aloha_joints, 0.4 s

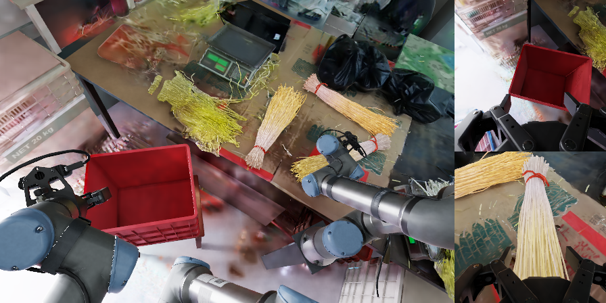R joints -87 -84 -148 -42 48 95, 297 -610 74, -2 -67 -74, -100 3 0, 88. L joints -44 -53 -111 -85 70 39, 371 379 416, 48 0 -88, 3 -100 1, 88. Camera 80 176 1060, 39 -27 -88, -41 -91 9
[-0.776, -0.929, -1.930, -1.483, 1.230, 0.684, 1.00, -1.524, -1.458, -2.581, -0.741, 0.841, 1.657, 1.00]

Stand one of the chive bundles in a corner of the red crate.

[-0.776, -0.929, -1.930, -1.483, 1.230, 0.684, 1.00, -1.587, -1.573, -2.598, -0.556, 0.837, 1.574, 1.00]
